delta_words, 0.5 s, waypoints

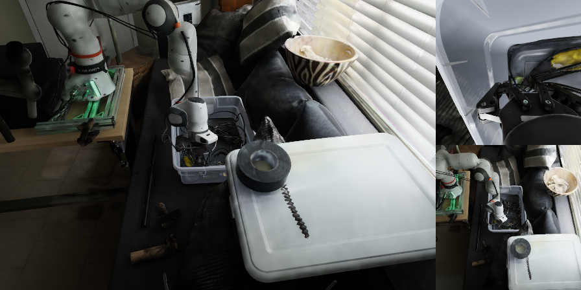R -81 915 856, 2 95 -31, -9 31 95, 52. Camera 624, 0 66 75, 100 0 0

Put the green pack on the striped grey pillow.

R right 3 down 7 near 3 tipaway 0 close 40
